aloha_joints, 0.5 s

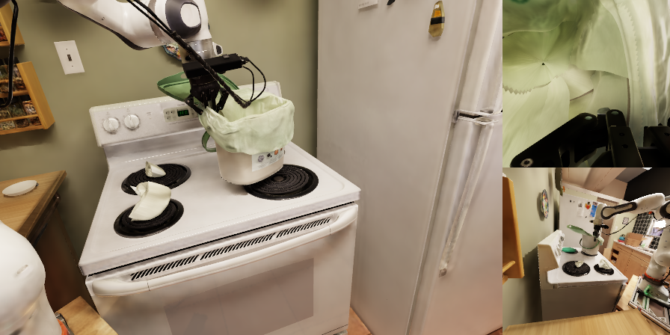R joints 5 1 9 -107 -3 112 -45, 569 130 224, 5 -5 -100, -87 50 -6, 8. Camera 17 -455 438, 70 58 -42, 60 -79 -9
[0.093, 0.016, 0.153, -1.861, -0.054, 1.955, -0.794, 0.09]

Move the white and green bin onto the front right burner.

[0.023, 0.048, 0.085, -1.830, -0.032, 1.981, -1.016, 0.00]
